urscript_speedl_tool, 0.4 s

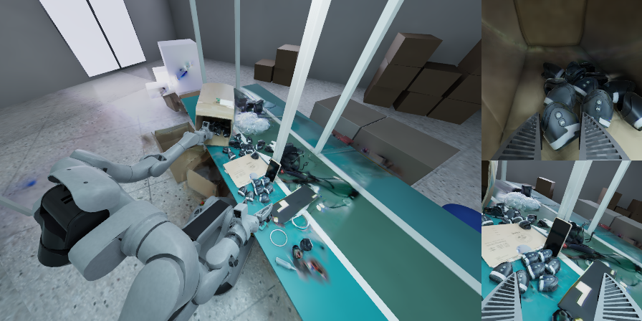R 89 685 361, 45 40 80, 89 -31 -35, 119. L -256 803 1079, 2 51 86, 98 14 -11, 59. Camera 871, 1 73 68, 100 -1 0

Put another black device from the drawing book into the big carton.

speedl(in_tool([0.000, 0.000, 0.000, 0.00, 0.00, 0.00]), a=5) # right
rq_move(3) # right
speedl(in_tool([0.009, -0.002, 0.016, 0.00, 0.00, 0.00]), a=5) # left
rq_move(137) # left
